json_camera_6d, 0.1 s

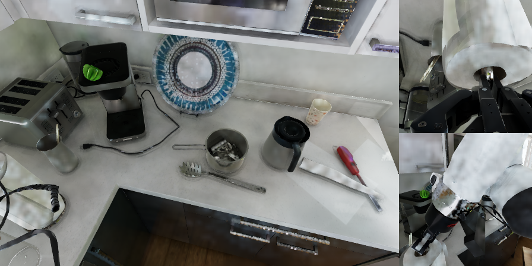R -563 82 540, -25 15 96, -89 36 -29, 9. Camera 798, 0 -64 -77
{"arm": {"position": [-0.563, 0.082, 0.540], "rotation": [0.384, 0.923, -0.041, -0.888, 0.357, -0.289], "gripper": 0.009}}

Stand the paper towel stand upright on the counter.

{"arm": {"position": [-0.572, 0.087, 0.548], "rotation": [0.387, 0.922, -0.009, -0.880, 0.367, -0.302], "gripper": 0.000}}
